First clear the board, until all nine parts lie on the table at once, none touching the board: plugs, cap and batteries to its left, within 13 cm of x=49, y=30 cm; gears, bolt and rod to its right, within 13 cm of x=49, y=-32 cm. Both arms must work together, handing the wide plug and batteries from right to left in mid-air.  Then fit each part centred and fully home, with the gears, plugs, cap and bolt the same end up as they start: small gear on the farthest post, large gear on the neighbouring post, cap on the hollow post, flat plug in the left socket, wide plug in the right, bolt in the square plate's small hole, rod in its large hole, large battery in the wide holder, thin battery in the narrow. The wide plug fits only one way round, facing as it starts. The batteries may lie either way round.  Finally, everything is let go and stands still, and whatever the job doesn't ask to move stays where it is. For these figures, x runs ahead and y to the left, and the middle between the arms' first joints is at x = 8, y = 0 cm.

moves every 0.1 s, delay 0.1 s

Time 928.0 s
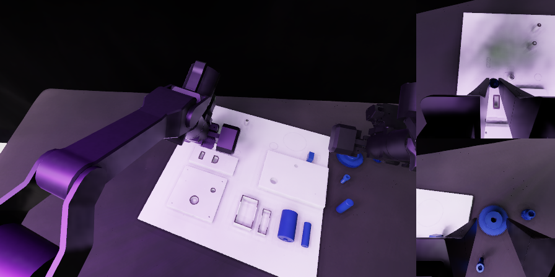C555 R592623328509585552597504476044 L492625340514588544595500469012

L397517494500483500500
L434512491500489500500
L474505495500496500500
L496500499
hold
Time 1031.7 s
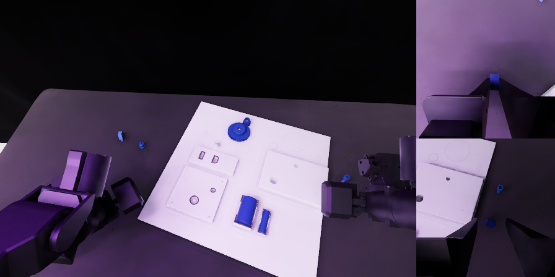C555 R576620295505589546599500489042 L442627293476589540586500552010

hold
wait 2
L503499503500501500500
L510497511499505499500
L520494521499510498500
L530492529498515498500
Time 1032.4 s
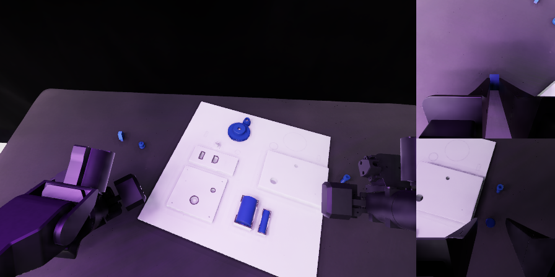C555 R576620295505589546599500489042 L444626296478589540587499549010

L540492535497520498500
L548492539497523497500
L556493540498525496500
L562495538498526496500
L564498534498526497500
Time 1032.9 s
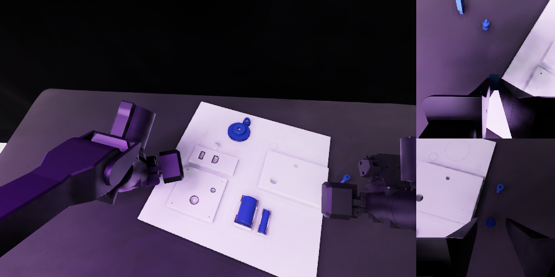C555 R576620295505589546599500489042 L468623313499591541599495513010

L564500529499525497500
L562501523499524497500
L556502518499521497500
L547504513500518498500
L535504508500514498500
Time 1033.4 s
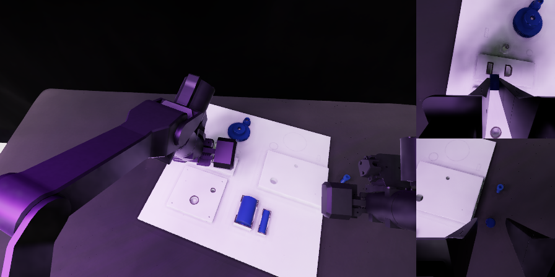C555 R576620295505589546599500489042 L498624325520591535596490473010

L521503504500508499500
L508501501
L502501500
hold
hold
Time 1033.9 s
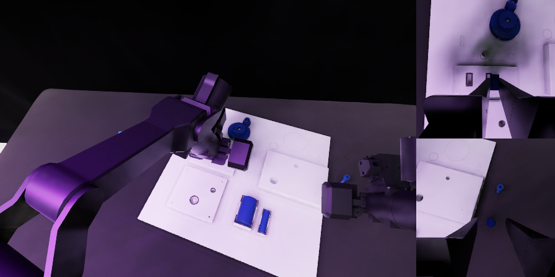C555 R576620295505589546599500489042 L506625326525591533592488463010

hold
R500501500501501500486 L499503500
R500503500501500500486 L499504501
R500504501500500500494 L499505501
R499504500499500500508 L500504501
R499503500 L500504501
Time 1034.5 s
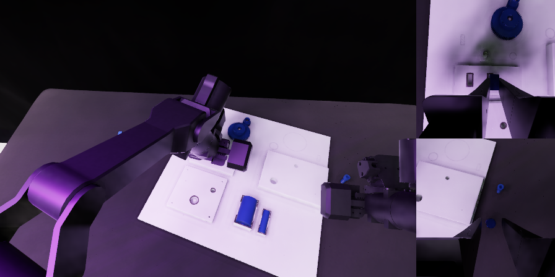C555 R576621295505588546599500489030 L505626326524591533592488464010

R500504500 L500502501
R500505500 L500502500
R500505500 L500502500
R500505500 L500502500
R500504500 L500502500
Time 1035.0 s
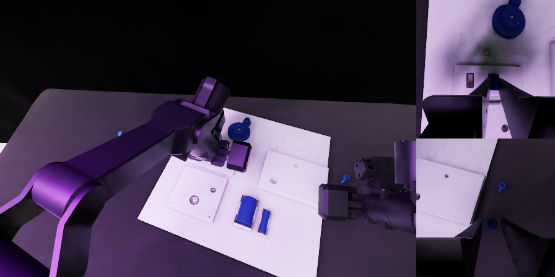C555 R576623295505589546599500490028 L505627327524591533593488464010

R500504500
R500505499 L500501501
R500506500 L499501501501500501500
R500506500 L499501502
R500504500
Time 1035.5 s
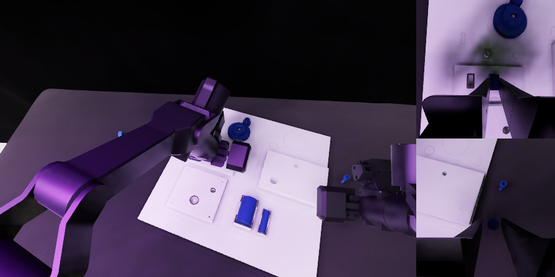C555 R576625295505589546599500490028 L505628327524591533593489464010

R500504499 L500500500503500502500
R500505499 L500501500505500503500
R500506500 L501502499506500504500
R500505500 L501502500506500504500
R500504500 L501501500504500503500
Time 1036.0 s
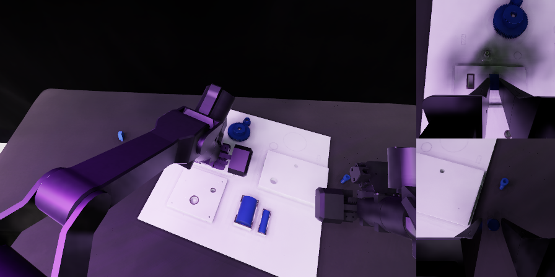C555 R576627295505589546599500490028 L505629327520590539593495463010

R500503499 L500502500
L500503500501500501500
L500504501
L501503501502500501500
hold
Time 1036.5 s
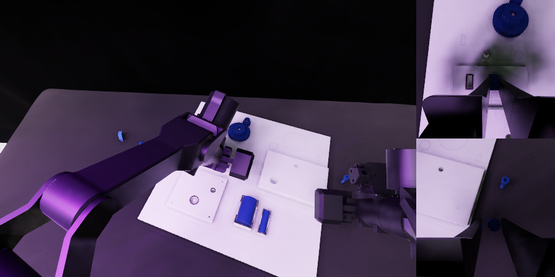C555 R576628295505589546599500490028 L505630327518589543593499463010

hold
hold
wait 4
R500500501501500500482 L500500500499500500513
R500500501501500500482 L500500500499500500513
R500500500500500501493 L499500501500500500508
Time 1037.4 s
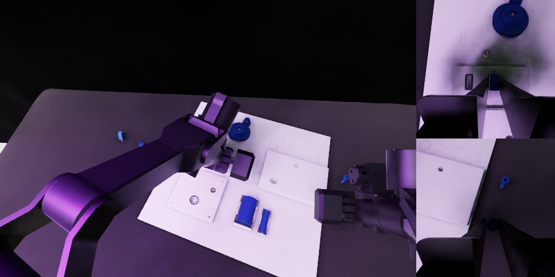C555 R576628295505588547599500489016 L506630327517588543593500463020

hold
hold
hold
R500500500500500500506
R500493500 L500488500
R500486500 L500476500
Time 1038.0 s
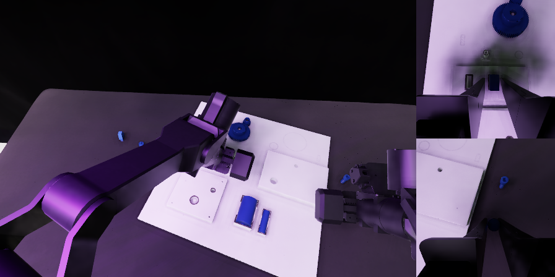C555 R576628295505589546599500489014 L506630327517589543593500463023

R492481501499493499500 L493473502501494500500
R485479501499487499500 L486476504501488500500
R489487501499490500500 L489487503500491500500
R497496500500497500500 L497494501
hold
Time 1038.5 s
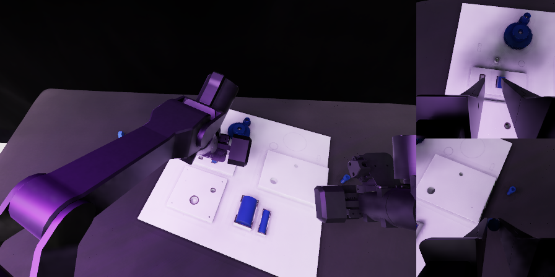C555 R572620295500589545600500501014 L501620328512588545596501474023

hold
hold
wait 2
L490501504500499500500
L465505514500496500500
L434510523500493500500
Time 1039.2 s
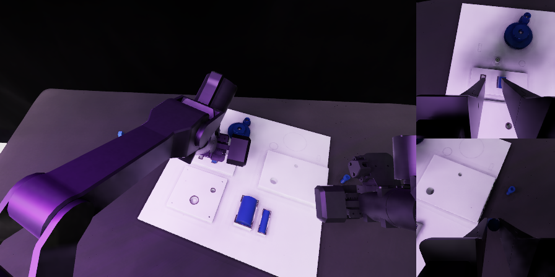C555 R572620295500589546600500500014 L499621329512589545597500474023

L412512526500492500500
L407512520500492500500
L419510511500493500500
L447507504500495500500
L479502501
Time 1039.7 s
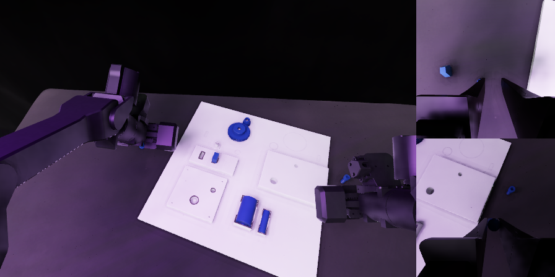C555 R572620295500589546600500500014 L459626340506589546599500487023

L497500500
hold
hold
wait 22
R495500502499498500500
R480497510499494500500
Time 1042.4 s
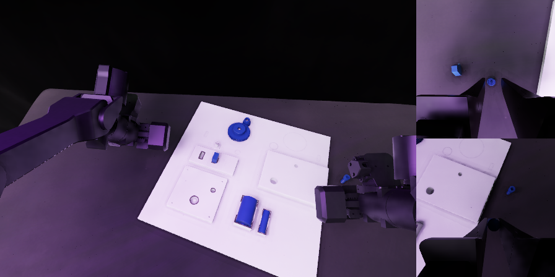C555 R572620295500589545600500501014 L457626340506588546599500488023

R460495519499489500500
R440495524498484500500
R423496523497481500500
R409497518497478500500
R400500509497477499500
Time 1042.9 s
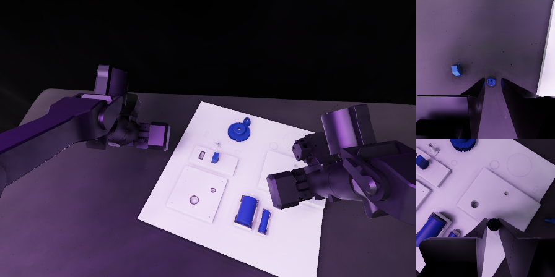C555 R545619305489591541597500526014 L457626340506588546599500488023

R398503498497478499500
R404504489498480499500
R417505483498482499500
R436505482499486499500
R461504486499492499500
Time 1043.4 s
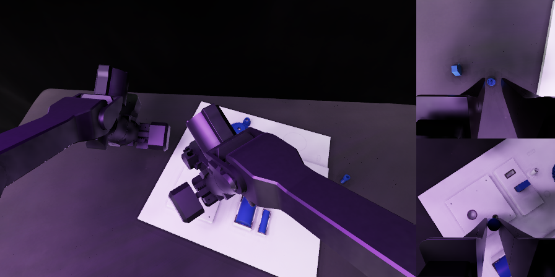C555 R499621303478593531582501558014 L457626340506588546599500488023

R484502494500497499500
R497500500
hold
hold
hold
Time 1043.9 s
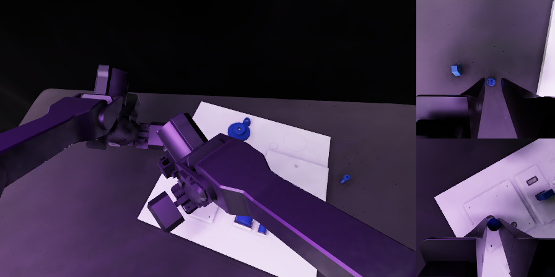C555 R492622301477593529579500562014 L457626340506588546599500488023

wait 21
R501502499 L500503501
R501504499 L500504501
R501504500 L500505501
R500504501 L500505501
R500504500 L500505501
R500503500 L500505500
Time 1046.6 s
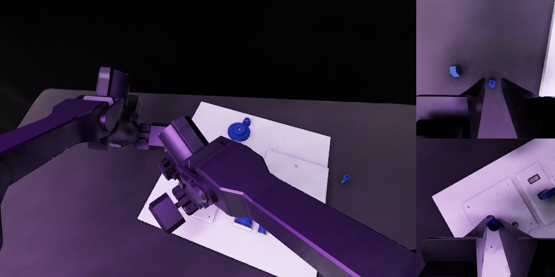C555 R492624300477593529579500562014 L457628340506588546599500488023

R500502500 L500505500
L500505500
R500501500 L499505500
R499501501 L499505500
L500506500
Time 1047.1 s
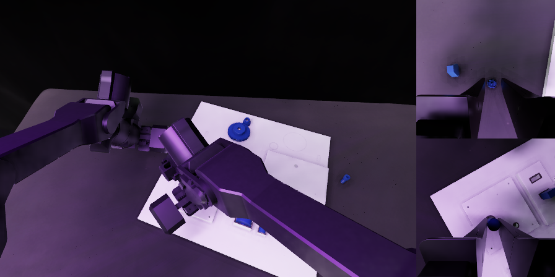C555 R492624300477593529579500562014 L457630340506588546599500488023

L500505500
R500501500502500502500 L500505499
R500502499504500504500 L500505500
R501502499505500504500 L500505500
R501501499504500504500 L500505500
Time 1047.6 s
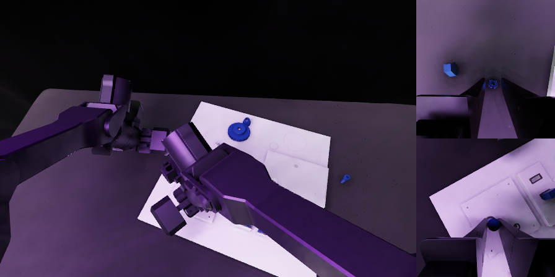C555 R492625301475591532579500562014 L457632340506588546599500488023

R501502499503500503500 L500503500
R500504500503500502500
R500503500
hold
hold
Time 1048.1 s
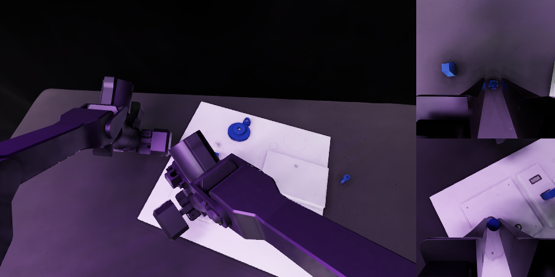C555 R492626300471588537579500562014 L457633340506588546599500488023

hold
R500500500499500500514 L500501499500500500486
R500500500499500500514 L500500500500500500486
R500500500500500500509
hold
hold
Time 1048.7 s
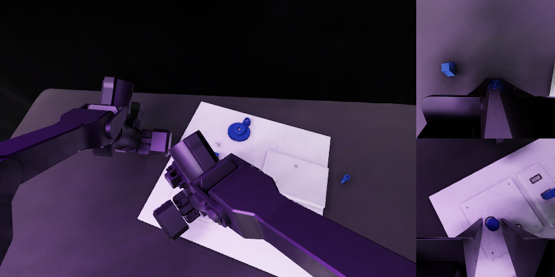C555 R492626300471589536579500562026 L457633340506588546599500488012

hold
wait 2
R500485500 L500492500
R500471500 L500484500
R507469501500506500500 L500481500
R514476503500513500500 L500483500
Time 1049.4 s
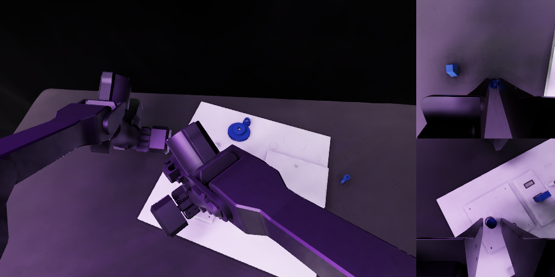C555 R492619300471589537579500561025 L457629340506589546599500488012

R511488502500510500500 L500490500
R505496501500504500500 L500496500
hold
hold
R505501503500501500500
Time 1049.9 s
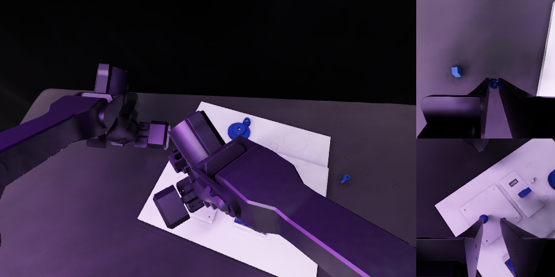C555 R496615301476589540585500552025 L457626340506589546599500488012

R521503512500505500500
R542506524500510500500
R563508531500515500500
R580510532500519500500
R592511528500521500500
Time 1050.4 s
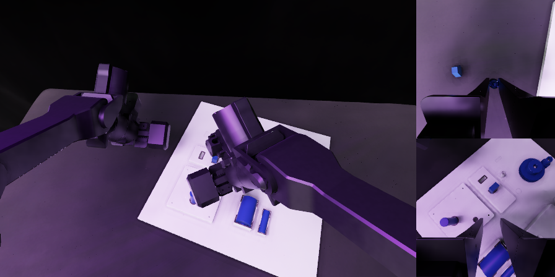C555 R515617310482589543593500538025 L457626340506589546599500488012

R600512521500523500500
R602512512500523500500
R597512502500522500500
R588511494500520500500
R573509490500517499500
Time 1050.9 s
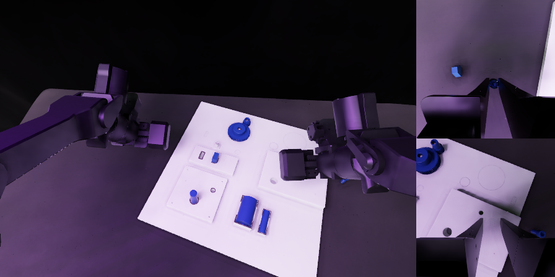C555 R564623316500589546600500499025 L457626340506589546599500488012

R555507489500513500500
R532504492500508500500
R513501496
R502500499
hold
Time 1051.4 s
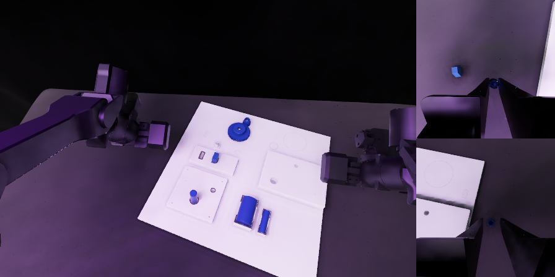C555 R583625312508589546599500483025 L457626340506589546599500488012

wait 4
L514499503500503500500
L551498508500511500500
L594495509500520500500
L618496501500525500500
L612497491500523500500
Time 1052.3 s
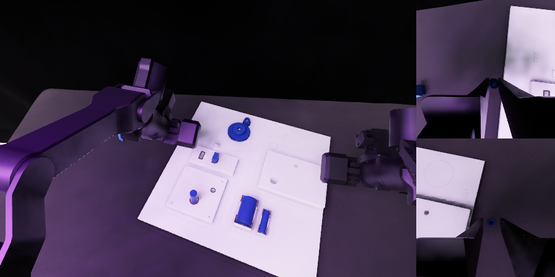C555 R583625312508589546599500483025 L482625342514588545595500470012

L577499488500516500500
L531500494500506500500
L504501500
L498501501
hold
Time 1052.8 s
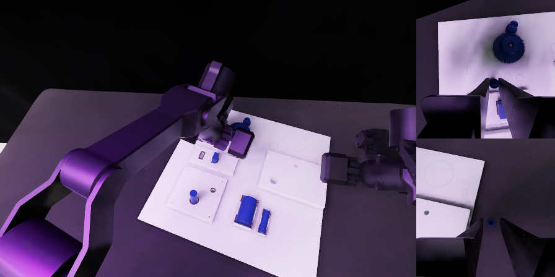C555 R583625312508589546599500483025 L507625338522588541588500453012

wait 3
R500502500 L499502500
R500504500 L499504500
R501505500 L500505500
R500504500 L500504500
R500505500 L500503500
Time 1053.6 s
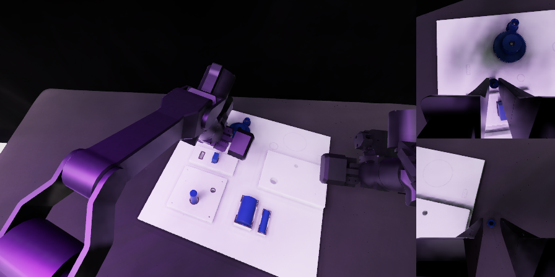C555 R583626312508588546599500483025 L507626338522588541588500453012

R500505500 L500503500
R500505500 L500502500
R500505499 L500503500
R500506499 L500504500
R500506499 L500503500
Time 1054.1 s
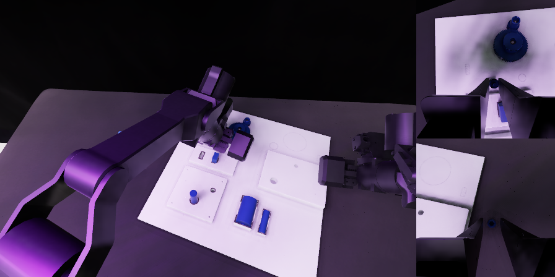C555 R583629312508588546599500483025 L507627338522588541588500453012

R500505500 L500502500
R500504500
R500503500 L500503500
R500501500 L500505500
L500504500
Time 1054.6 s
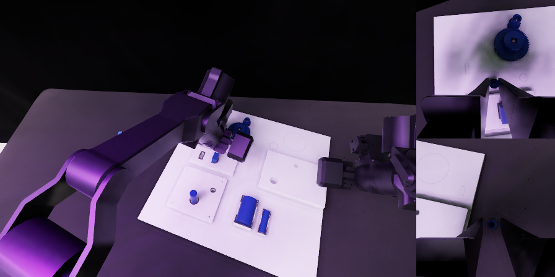C555 R583630312508588546599500483025 L507628338522588541588500453012

hold
hold
hold
hold
R500500500500499500483 L500500500500500500512
R500500499500500500483 L500500500500500500513
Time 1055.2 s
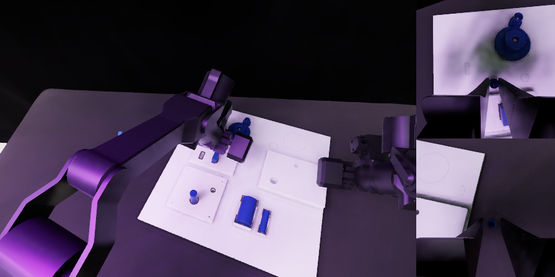C555 R583630312508588546599500483021 L507629338522588541588500453014

R500500500500500500492 L500500500500500500507
hold
hold
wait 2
R499492500 L500486500
R500484500 L500473500
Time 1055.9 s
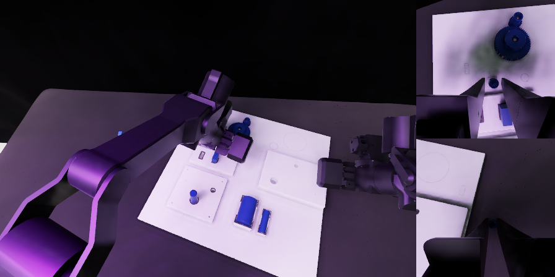C555 R583630312507589546599500484010 L507628338522588541588500453024

R488476499498492499500 L496470501500497500500
R477471498497484499500 L493474501500494500500
R482480499498488499500 L494486501500495500500
R495494499499496500500 L498494500
hold
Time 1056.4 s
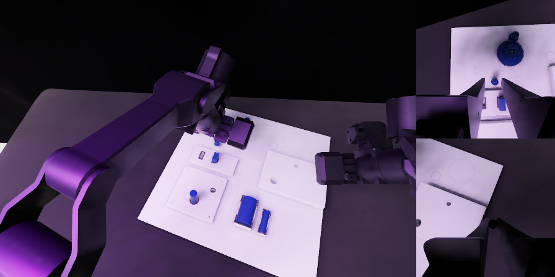C555 R577620312501590544600499498010 L505618339520589542591500458024

hold
hold
hold
L487501505500497500500
L450506516500490500500
L405512524500481500500
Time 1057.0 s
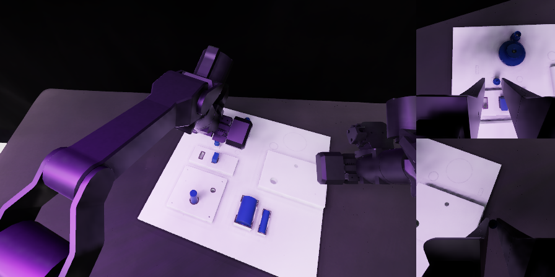C555 R578620312502590544600499497010 L502618340519588543592500460024

L375516521500475500500
L370517509500474500500
L388515497500477500500
L428510493500485500500
L471504496500494500500
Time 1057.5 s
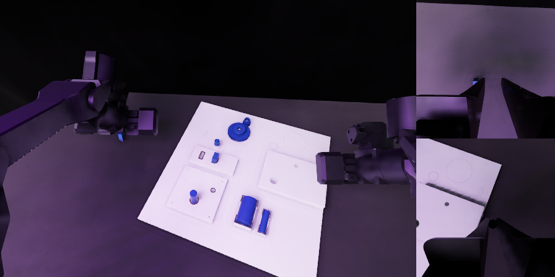C555 R578621312502590544600499497010 L446625347500588547600500499024

L496501499
hold
hold
hold
hold
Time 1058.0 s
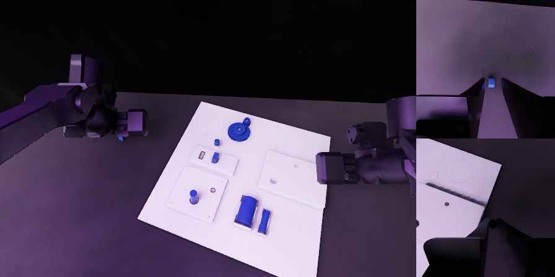C555 R578621312502590544600499497010 L442625347499588547600500502024

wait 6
R492499503500498500500
R470500507499493500500
R441501512497487500500
R416502511495481500500
R399504504494477500500
R390504493494476499500
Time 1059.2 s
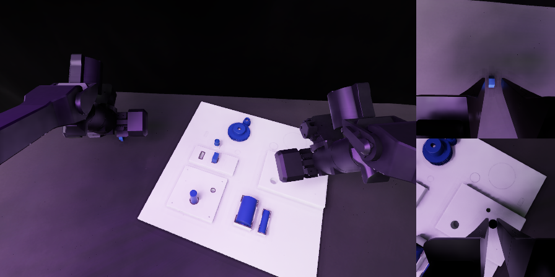C555 R552621316493592538598500519010 L442625347499588547600500502024

R391505482495476498500
R404505475496479498500
R426505474497483498500
R455503482498490498500
R482501493499497499500
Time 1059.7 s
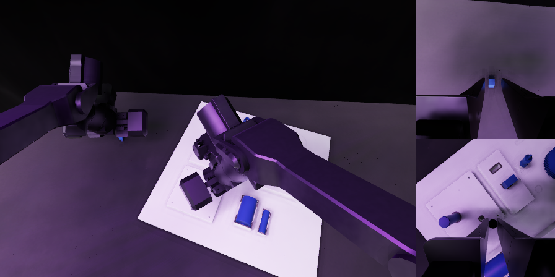C555 R505624307483595526585501552010 L442625347499588547600500502024

R497500499
hold
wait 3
R500502500 L500501500
R500504500 L499502500500499500500
R500504500 L500503500500498500500
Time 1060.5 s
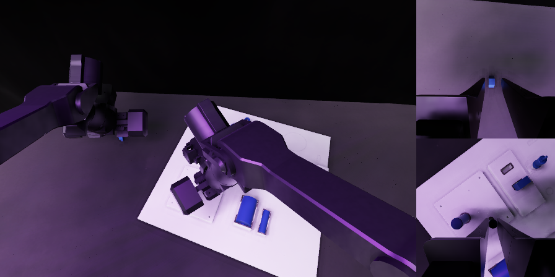C555 R503625306484595525585500553010 L442625347499588547600500502024

R500504500 L499505500
R500504500 L499505500
R500504500 L500504500
R500503500 L500505500
R500502500 L500505500
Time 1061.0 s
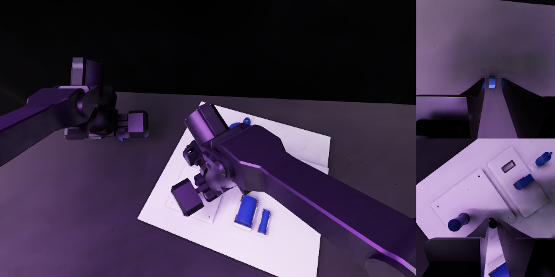C555 R503627306484595525585500553010 L442627347499588547600500503024

L500504500
R500502501501500500500 L500504500
L500505500
R499502500501500501500 L500505500
L500504499
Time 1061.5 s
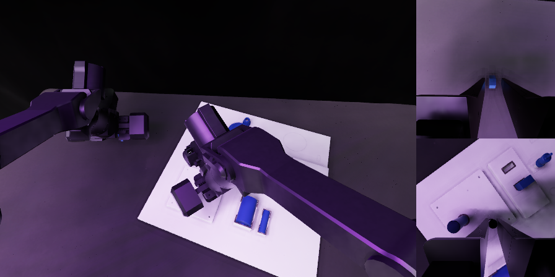C555 R503627307483595527585500553010 L442629347499588547600500503024

R501502500504500503500 L500504499
R501502499508500506500 L500505500
R502504498510500507500 L500505500
R501502499507500504500 L500504500
R500502499503500502500 L500502500
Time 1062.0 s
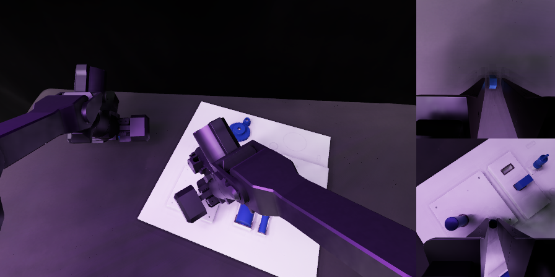C555 R503628306477590536585500553010 L442631347499588547600500503024

R500502501503500502500
R500503500
R500502499
hold
hold
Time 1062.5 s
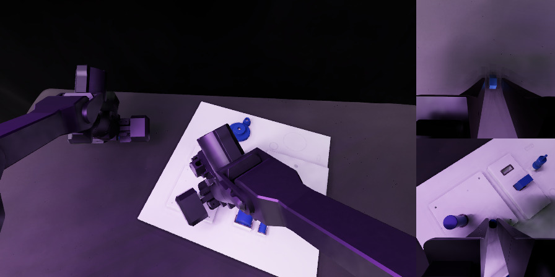C555 R503629306475588539585500553010 L442631347499588547600500503024

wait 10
R500500500500500500514 L500500500500499500483
R500500501500500500514 L500500500500499500483
R500500500500500500509 L500500500500500500495
R499498501
hold
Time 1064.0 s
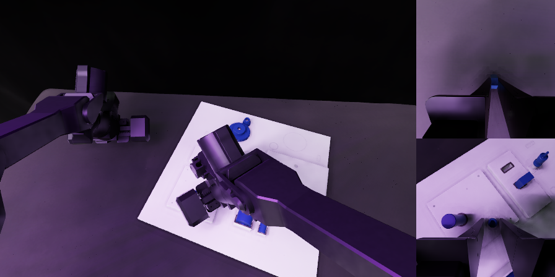C555 R503630306475589539585500553022 L442631347498588547600500504007

hold
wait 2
R500490501 L500493500
R501481500 L500486500
R504481499499503500500 L503485499499503499500
R507488497498506499500 L507488498499506498500
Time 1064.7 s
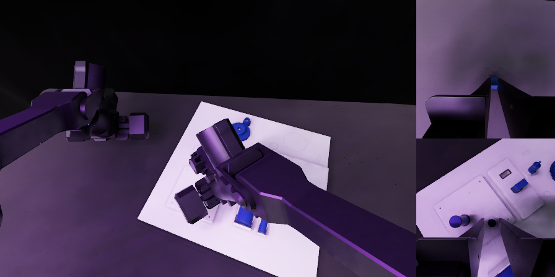C555 R503625306475589539585500553022 L442628347499588547600500503007

R505495498499504499500 L506493498499504499500
R501498499 L502497500
hold
hold
hold
